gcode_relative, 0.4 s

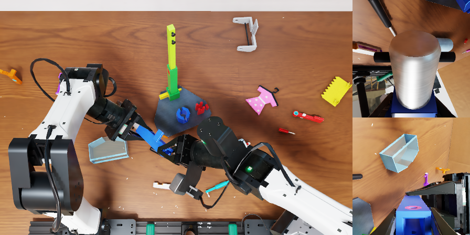R 194 64 188, 18 80 -57, 6 57 82, 26. L 256 123 144, -24 -70 -67, 76 -57 33, 26. Camera 29 36 909, 33 0 -94, 0 -100 0

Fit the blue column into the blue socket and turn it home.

T1 G91 G1 X0.0 Y-0.1 Z-0.1 A-0.5 B-0.4 C0.1 S0.0
T2 G91 G1 X0.3 Y0.0 Z-0.6 A0.0 B0.0 C0.2 S37.1
